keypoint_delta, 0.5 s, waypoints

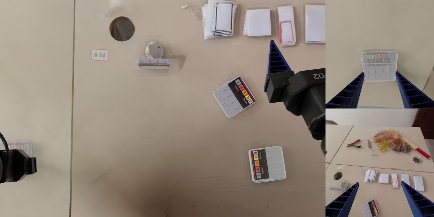R 200 475 120, -12 56 82, 99 2 14, 88. L -292 703 -72, -3 100 0, 100 3 6, 64. Camera 721, 1 100 6, 100 -1 0

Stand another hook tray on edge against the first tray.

R503496487432500413396540481 L526442490534474514619503535
